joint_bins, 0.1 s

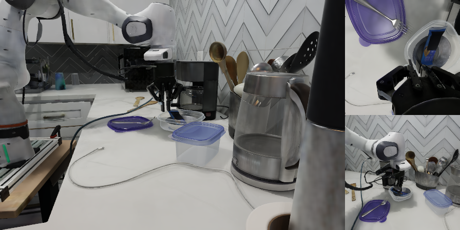R joints 0 16 -15 -102 6 120 56, 624 -150 90, 3 1 -100, 96 28 3, 17. Camera 564 -936 272, 10 96 -26, 99 -11 1

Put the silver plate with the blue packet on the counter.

130 128 128 128 128 129 137 50
